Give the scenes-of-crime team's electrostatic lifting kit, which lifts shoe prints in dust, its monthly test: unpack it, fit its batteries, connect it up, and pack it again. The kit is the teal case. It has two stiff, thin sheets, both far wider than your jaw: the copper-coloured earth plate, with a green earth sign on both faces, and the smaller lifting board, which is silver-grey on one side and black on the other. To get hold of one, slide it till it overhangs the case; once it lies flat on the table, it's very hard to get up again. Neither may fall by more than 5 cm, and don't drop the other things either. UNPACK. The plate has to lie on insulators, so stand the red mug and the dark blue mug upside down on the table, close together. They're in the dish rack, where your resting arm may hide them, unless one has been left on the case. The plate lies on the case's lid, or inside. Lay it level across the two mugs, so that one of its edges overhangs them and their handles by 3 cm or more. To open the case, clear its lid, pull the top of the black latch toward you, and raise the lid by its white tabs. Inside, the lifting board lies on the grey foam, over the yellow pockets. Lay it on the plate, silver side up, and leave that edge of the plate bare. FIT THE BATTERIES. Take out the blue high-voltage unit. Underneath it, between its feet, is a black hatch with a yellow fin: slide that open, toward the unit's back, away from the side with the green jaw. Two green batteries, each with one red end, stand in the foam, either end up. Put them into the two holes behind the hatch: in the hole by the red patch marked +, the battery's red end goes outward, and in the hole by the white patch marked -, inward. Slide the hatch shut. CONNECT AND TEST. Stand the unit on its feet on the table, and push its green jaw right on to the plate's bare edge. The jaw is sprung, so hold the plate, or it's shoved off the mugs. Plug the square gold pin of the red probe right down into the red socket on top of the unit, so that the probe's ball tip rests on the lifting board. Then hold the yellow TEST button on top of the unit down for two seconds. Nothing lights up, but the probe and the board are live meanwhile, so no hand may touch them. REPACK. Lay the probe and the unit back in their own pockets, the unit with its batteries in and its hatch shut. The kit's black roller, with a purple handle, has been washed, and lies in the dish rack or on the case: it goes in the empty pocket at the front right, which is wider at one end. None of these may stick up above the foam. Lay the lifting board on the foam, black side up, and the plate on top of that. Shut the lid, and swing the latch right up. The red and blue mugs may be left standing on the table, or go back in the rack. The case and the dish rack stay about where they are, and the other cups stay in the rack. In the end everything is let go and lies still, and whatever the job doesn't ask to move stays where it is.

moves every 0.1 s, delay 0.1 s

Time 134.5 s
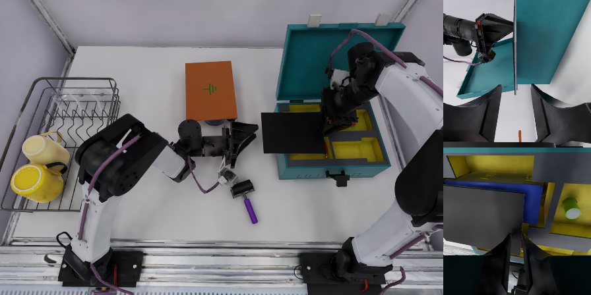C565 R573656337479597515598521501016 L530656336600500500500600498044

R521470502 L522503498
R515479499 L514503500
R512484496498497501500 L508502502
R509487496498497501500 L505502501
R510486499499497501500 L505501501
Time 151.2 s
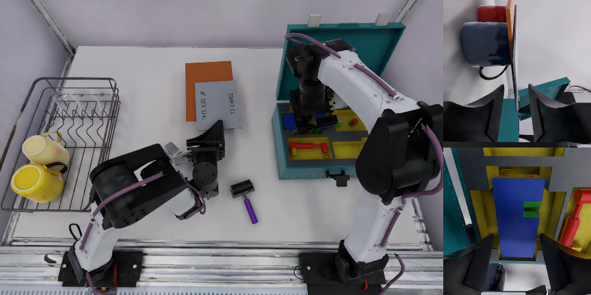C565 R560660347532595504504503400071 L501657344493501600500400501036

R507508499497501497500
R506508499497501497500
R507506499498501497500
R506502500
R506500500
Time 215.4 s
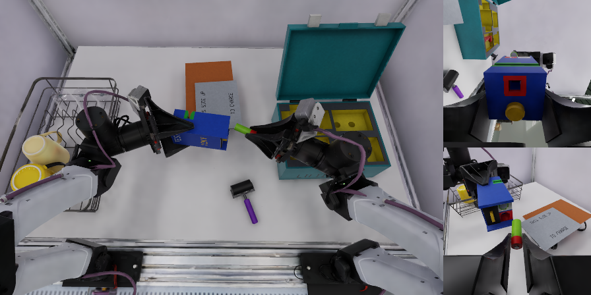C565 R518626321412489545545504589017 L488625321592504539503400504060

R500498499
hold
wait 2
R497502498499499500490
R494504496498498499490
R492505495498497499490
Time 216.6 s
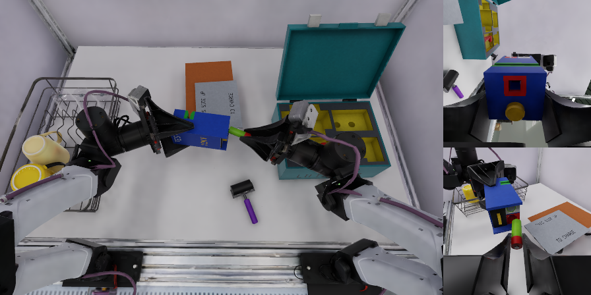C565 R514625319410488542542503591017 L488625321592504539503400504060

R493503502
R496503502
R497504500
R499505500
R499505500
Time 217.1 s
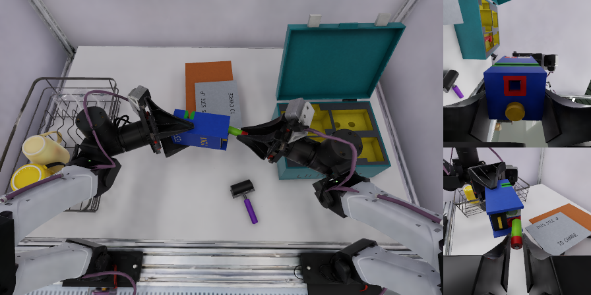C565 R513625320409488540540503591017 L488625321592504539503400504060

R500505500
R500505500
R500505500
R500505500
R500504500
R500503500
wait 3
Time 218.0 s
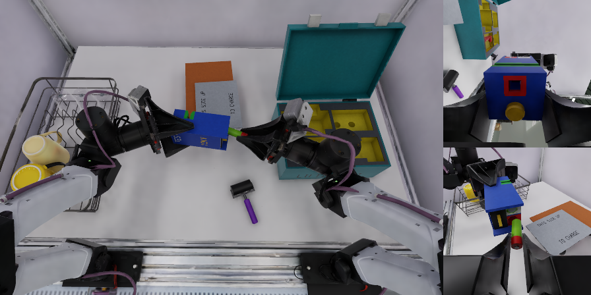C565 R513626320409490540540505591017 L488625321592504539503400504060

hold
R499500500
R497500501
R496500501500499500490
R495499501
R495497501501499501490
R495497500
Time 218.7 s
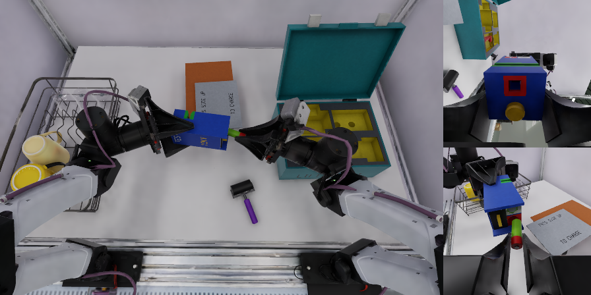C565 R512627320409491540540505592017 L488625321592504539503400504060

R496497500501499501490
R497496499
R497496497501498501490
R496496496
R496496496
R495496495501497501490
R494496494501497501490
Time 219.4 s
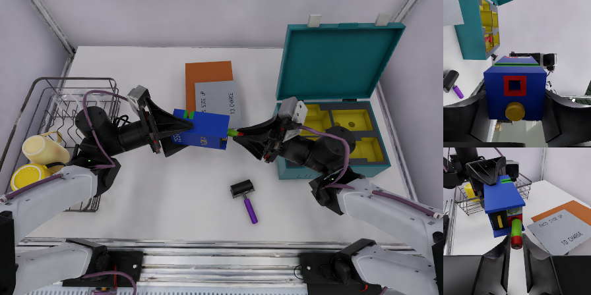C565 R511627320409491540539506592017 L488625321592504540503400504060

R494496493501497501490
R494496493501497501490
R495496494501497501490
R495497494501496501490
R495497493501496501490
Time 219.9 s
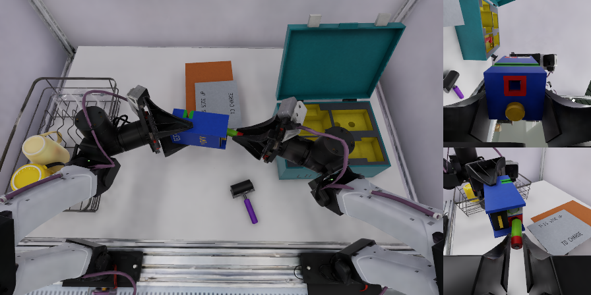C565 R510627320409491540540506592017 L487625321591504540503400504060

R496497493501496501490
R496496494501496501490
R496497494501497501490
R496497494501497500490
R499499498
hold
L500501502
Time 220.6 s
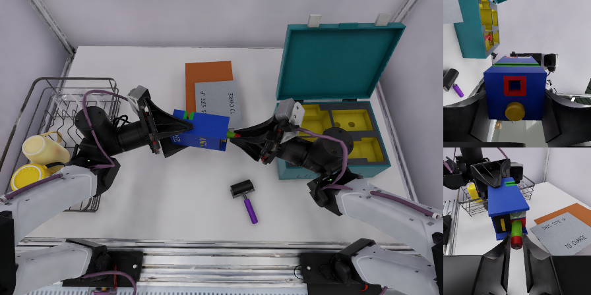C565 R509626319408490537537505593017 L488625320592504538503400503060

L500501502
L500501502
R501499500500498500490 L500501502
R500498501500495499490 L500501502
R499498501501493498490 L500501502
R497497502501492498490 L499501503
R496498502501491499490 L499501502
R496499502501490499490 L499502502
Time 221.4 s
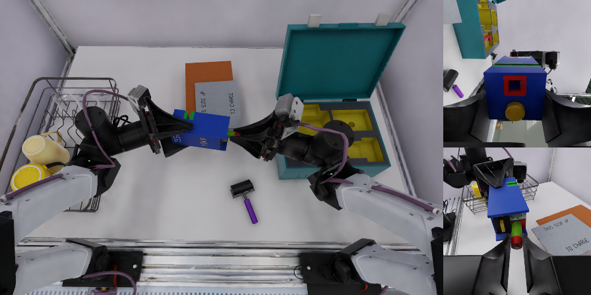C565 R509626319406491532531505595017 L488625320592504539503400502060

R496499502502489500490 L499502502
R497499502502489501490 L499502501
R496499501502491501490 L500502501
R496499501501493501490
R495498500500495501490
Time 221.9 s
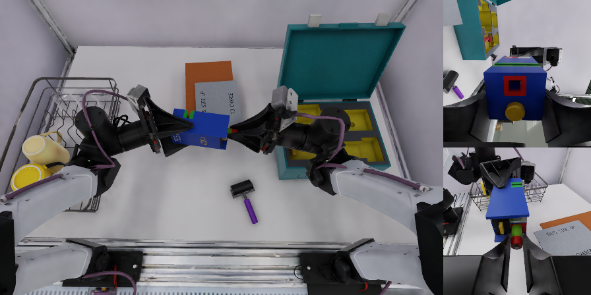C565 R507626321402492520520503598017 L488625321592504540503400502060

R495498501500496501490
R496498500
R497498500
R498498500
R499498500
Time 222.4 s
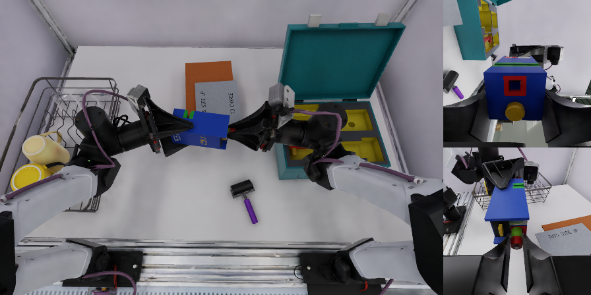C565 R506626321402492516516503599017 L488625321592504540503400503060

R499498500
R499498500
R499498500
R499498500
R499498499
R499498499
R499498500
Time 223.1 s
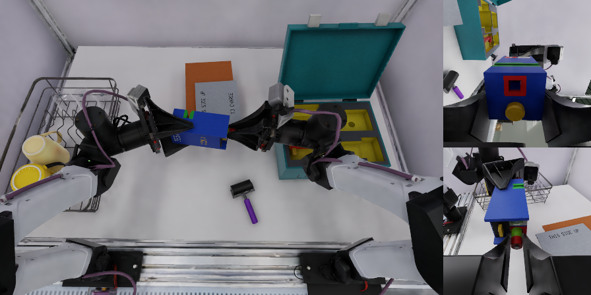C565 R506626321402491516515504599017 L488625321592504540503400503060

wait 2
R500498500501500500515
R500499500501500500515
R500499500501500500514
R501502502
R502504502 L500498500
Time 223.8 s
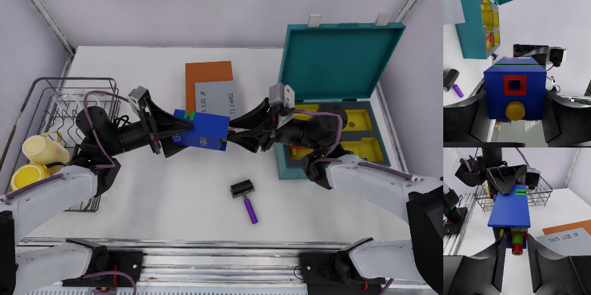C565 R505624321402490514514501599030 L488626321592505540503400505060

R502504502 L500497500
R501504502 L500497500
R509504501 L500497500
R517504499 L500497500
R523505498 L500497500
R525505496 L500497499
R522509495497501499500 L500497499
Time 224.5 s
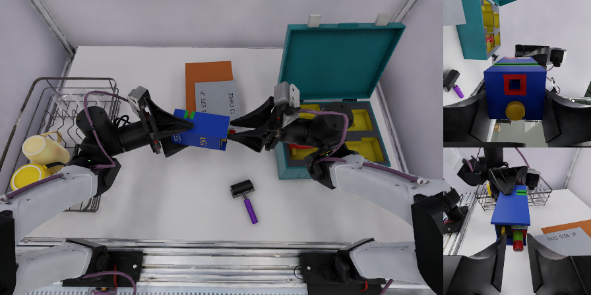C565 R508623321401490514514500599031 L488626321591505540503400505060

R518511496497505501500 L500497498
R516511497498508503500 L500497498
R515510499499511505500 L500498498
R513506503500512505500 L500499498
R509501506501510504469 L500499498
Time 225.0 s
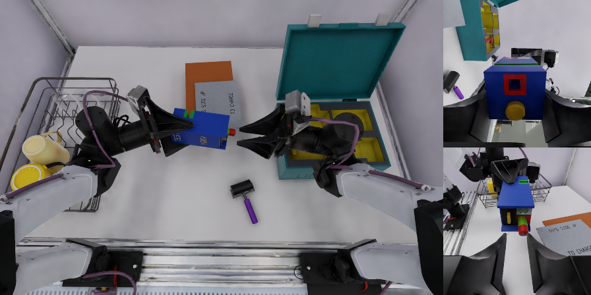C565 R513626318402489516516502599031 L488625321591504541503400504060

R505500507501507503469 L500499498
R503500507500505502481 L500500498
R501502506499504501500 L500500498
R502504507498504501500 L501500498
R502504507498505501500
